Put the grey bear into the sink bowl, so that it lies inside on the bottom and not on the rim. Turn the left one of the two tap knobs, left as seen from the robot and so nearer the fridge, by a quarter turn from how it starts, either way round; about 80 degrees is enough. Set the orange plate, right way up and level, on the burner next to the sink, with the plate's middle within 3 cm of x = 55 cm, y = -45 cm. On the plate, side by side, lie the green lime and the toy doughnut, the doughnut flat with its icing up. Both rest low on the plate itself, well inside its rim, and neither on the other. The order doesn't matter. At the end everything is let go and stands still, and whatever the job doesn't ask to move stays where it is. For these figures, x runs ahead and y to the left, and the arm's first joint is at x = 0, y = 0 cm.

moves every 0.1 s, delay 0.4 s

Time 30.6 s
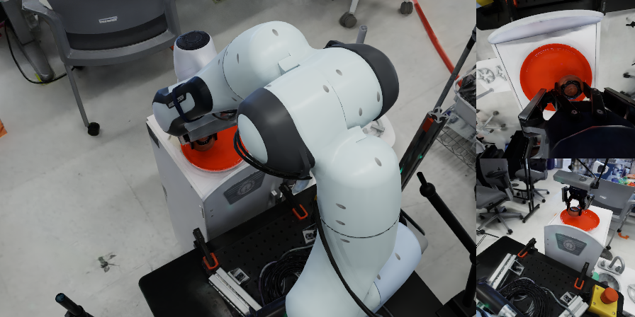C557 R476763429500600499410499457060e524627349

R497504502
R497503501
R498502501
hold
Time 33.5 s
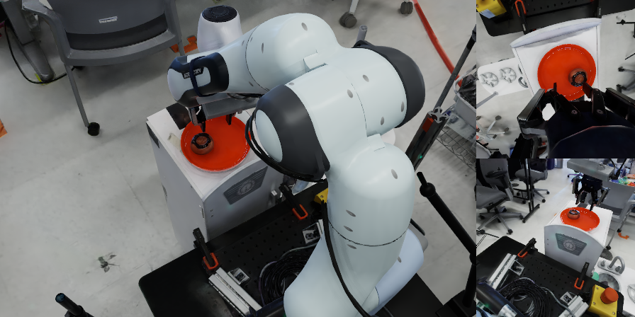C557 R486753435493600495407491464060e531624346

R519507503493504506489
R518506504493504505500
R516505504494503504500
R513504504495502504500
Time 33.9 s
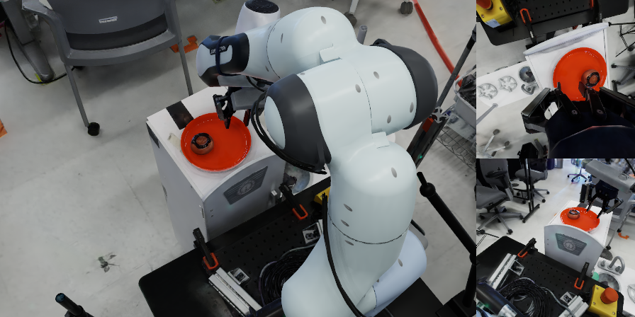C557 R498754437484598488406481472042e534624348

R510504503495502504500
R509504503495502504500
R510504503495502503500
R510504503496502503500
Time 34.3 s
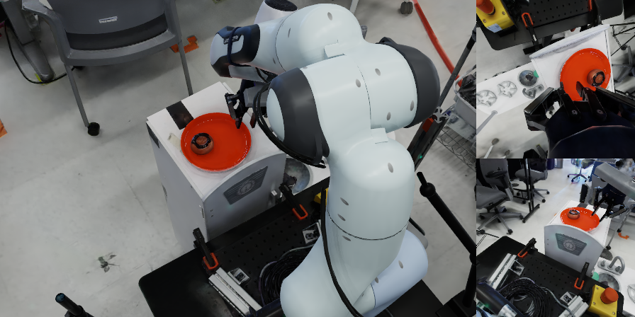C557 R503756437479597485406476477036e535625350

R507503502497501503500
R505502501497500502500
R502501500497500502500
hold
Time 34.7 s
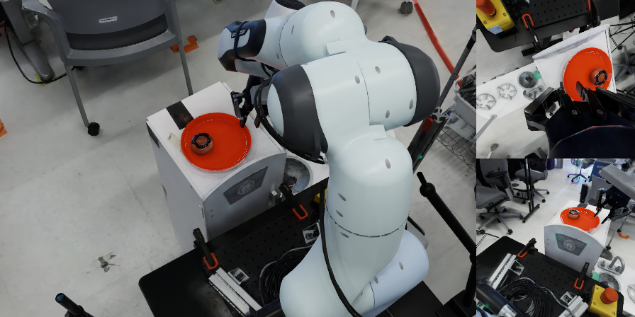C557 R506756438477596483406473480036e535625352

hold
R502501500
R502501501
R502501501
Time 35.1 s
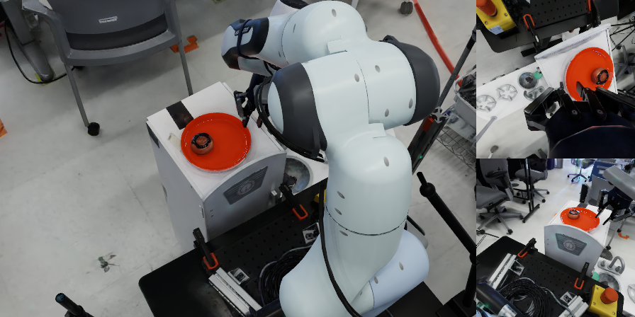C557 R507757439476595482406472481036e536626353

hold
hold
hold
hold
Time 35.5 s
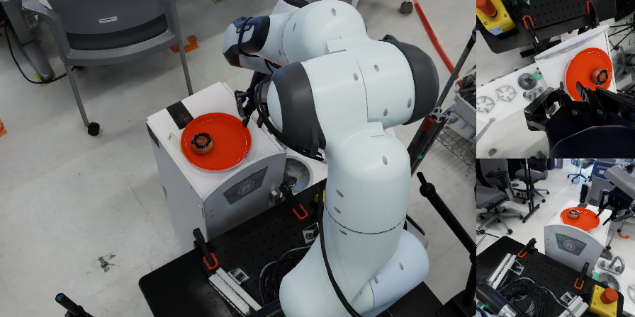C557 R507757439475595480406471481036e536626354

hold
R497509498
R494518496
R493522496
R493523496
R493521498
R494518498
